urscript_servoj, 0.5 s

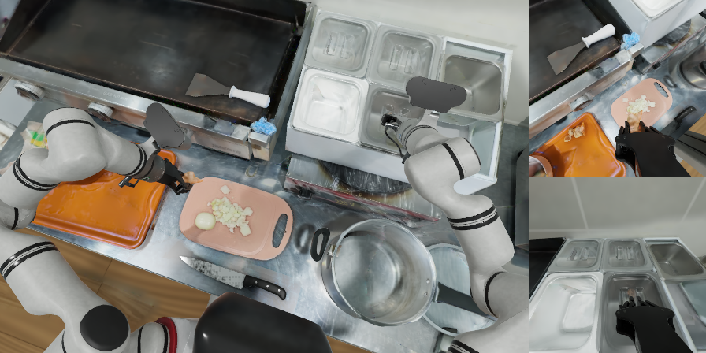R joints 80 73 -117 -64 -123 -75 223, 612 -168 292, 71 2 -70, 3 -100 0, 9. L joints -39 -48 85 105 82 106 -190, 316 283 243, 22 -11 -97, -58 -82 -4, 29. Camera 146 20 901, 34 11 -93, 31 -95 0
servoj([1.4030, 1.2705, -2.0439, -1.1148, -2.1524, -1.3017, 3.8927]) # right
rq_move(217) # right
servoj([-0.6856, -0.8351, 1.4753, 1.8279, 1.4254, 1.8416, -3.3196]) # left
rq_move(138) # left

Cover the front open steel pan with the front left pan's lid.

servoj([1.3901, 1.2904, -2.0103, -1.1165, -2.1863, -1.3115, 3.8820]) # right
rq_move(255) # right
servoj([-0.7181, -0.8346, 1.4859, 1.8482, 1.4150, 1.8406, -3.3555]) # left
rq_move(165) # left
